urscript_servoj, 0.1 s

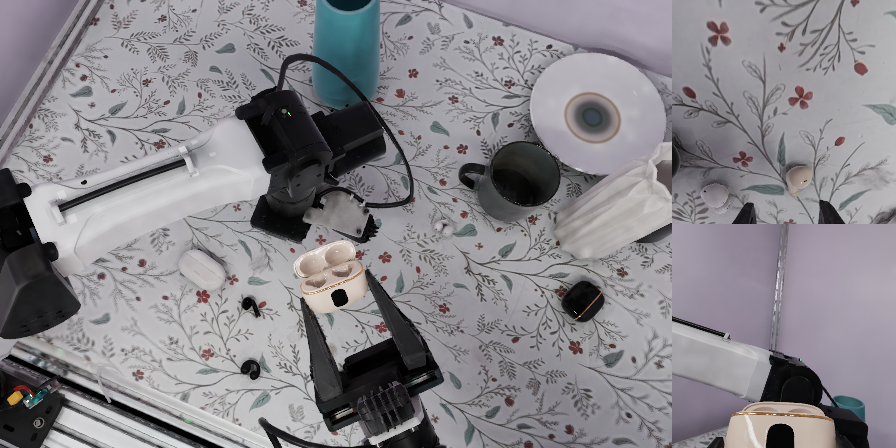R joints 63 102 44 82 15 -11, 248 5 297, 63 67 39, 70 -70 9, 54. L joints -39 139 125 -79 -3 48, 362 118 54, 0 7 -100, -100 -4 0, 32. Camera 185 -14 757, 25 10 -96, 37 -93 0
servoj([1.1048, 1.7867, 0.7685, 1.4311, 0.2625, -0.1951]) # right
rq_move(108) # right
servoj([-0.6776, 2.4295, 2.1823, -1.3814, -0.0473, 0.8404]) # left
rq_move(167) # left

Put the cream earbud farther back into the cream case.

rq_move(120) # right
servoj([-0.7016, 2.4926, 2.2925, -1.5073, -0.1236, 0.8109]) # left
